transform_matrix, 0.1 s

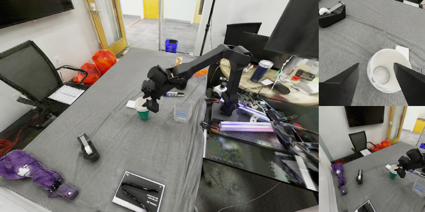R 461 187 190, 69 14 -71, 31 -94 11, 50. Camera 243 611 667, 20 -64 -74, -95 -30 0
matrix: 0.652 0.310 0.692 0.461 0.296 -0.944 0.144 0.187 0.698 0.111 -0.707 0.190; gripper: 0.050

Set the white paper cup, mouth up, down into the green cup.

matrix: 0.650 0.310 0.694 0.455 0.295 -0.944 0.145 0.185 0.700 0.111 -0.705 0.203
